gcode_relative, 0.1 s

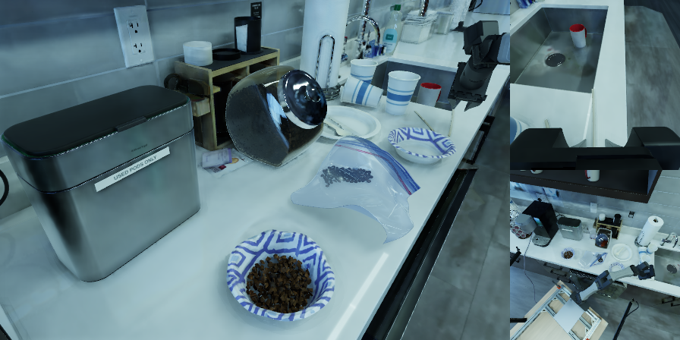R 500 -341 56, 43 -66 -62, -85 -53 -2, 28. Camera 13 565 395, 74 -39 -54, -46 -89 0

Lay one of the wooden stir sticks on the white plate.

G91 G1 X4.4 Y-3.3 Z-4.5 A0.3 B0.6 C0.4 S27.9
